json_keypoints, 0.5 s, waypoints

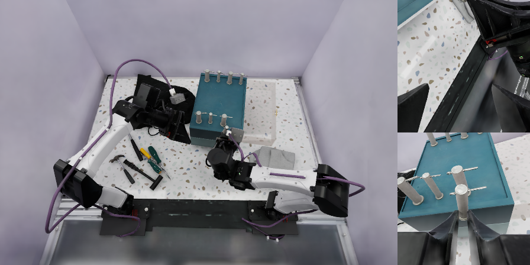R 250 -98 218, 99 -14 -8, -15 -97 -20, 13. L 216 59 253, 4 -81 -58, -59 -48 64, 85. Camera -184 -15 979, 50 2 -87, 2 -100 -1
{"right": {"points": [131.8, -81.3, 226.7, 252.8, -81.7, 220.9, 247.9, -113.4, 214.2]}, "left": {"points": [211.7, 156.9, 322.7, 184.9, 33.7, 287.1, 247.4, 84.8, 219.3]}}

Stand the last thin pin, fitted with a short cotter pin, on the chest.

{"right": {"points": [189.3, -118.9, 225.3, 305.6, -145.3, 208.2, 299.4, -164.3, 207.0]}, "left": {"points": [174.3, 226.6, 322.6, 171.7, 107.7, 267.3, 239.6, 174.7, 221.4]}}
